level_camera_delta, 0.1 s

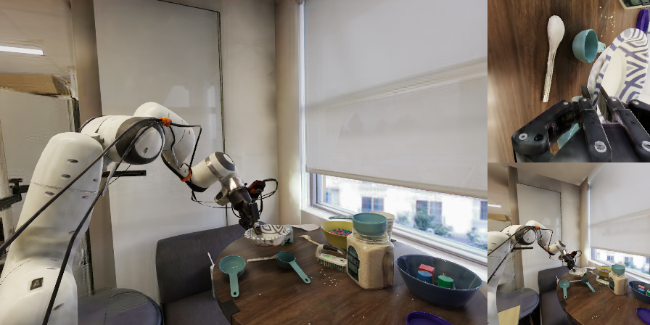R 39 307 806, 40 70 -60, 35 -72 -60, 15. Camera 407, 0 8 100, 100 2 0

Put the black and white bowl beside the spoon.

R491508554505502508499
